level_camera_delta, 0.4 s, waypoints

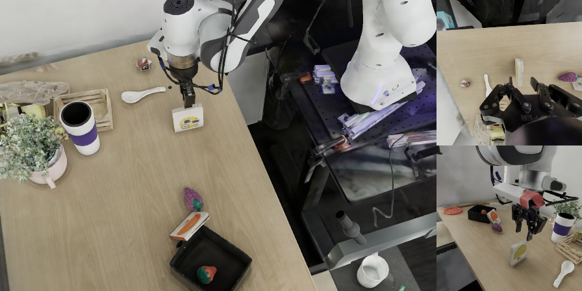R -89 1181 883, 0 100 0, 26 0 -97, 55. Camera 1328, 0 85 52, 100 0 0

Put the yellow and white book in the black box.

R500566496500496500501
